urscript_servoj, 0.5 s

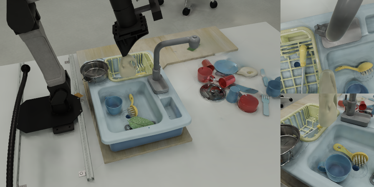R joints -4 80 88 -82 2 7, 232 -17 225, 26 -5 -96, -21 -98 0, 15. Camera 81 -704 701, 21 70 -68, 96 -29 0
servoj([-0.0759, 1.3956, 1.5307, -1.4361, 0.0331, 0.1308])
rq_move(205)

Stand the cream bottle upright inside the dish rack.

servoj([0.1908, 1.4095, 1.5500, -1.4423, 0.0965, 0.3279])
rq_move(255)
